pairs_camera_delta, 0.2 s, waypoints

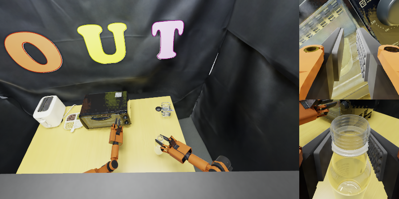R 60 234 768, -64 -20 74, 71 -53 47, 33. L -239 158 973, -12 -65 75, 82 37 44, 14. Base. Camera 982, 0 -66 -75

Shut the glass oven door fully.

R: position x=+0 y=+0 z=+0 grip=-3 | L: position x=+0 y=-2 z=+1 grip=+2 | base forward=+0 left=+0 turn_left=+0.0
